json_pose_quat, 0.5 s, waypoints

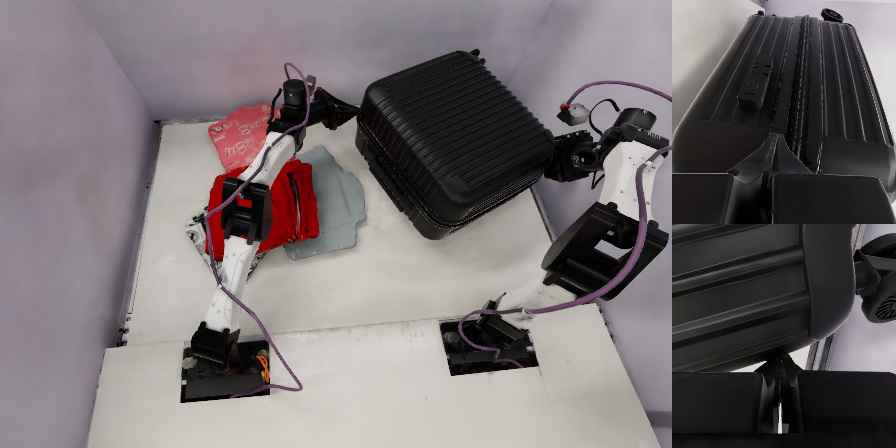R 332 -497 179, 62 11 -78, 19 -98 1, 0. L 601 -63 159, 48 -86 -19, 7 -18 98, 0. Camera -121 41 884, 46 -2 -89, -9 -100 -2
{"right": {"position": [0.332, -0.497, 0.179], "rotation": [0.027, -0.939, -0.091, -0.332], "gripper": 0.000}, "left": {"position": [0.601, -0.063, 0.159], "rotation": [0.613, 0.750, 0.185, 0.168], "gripper": 0.000}}

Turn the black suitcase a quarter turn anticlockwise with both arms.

{"right": {"position": [0.370, -0.497, 0.178], "rotation": [0.042, -0.939, -0.096, -0.328]}, "left": {"position": [0.561, -0.065, 0.142], "rotation": [0.603, 0.757, 0.204, 0.151]}}
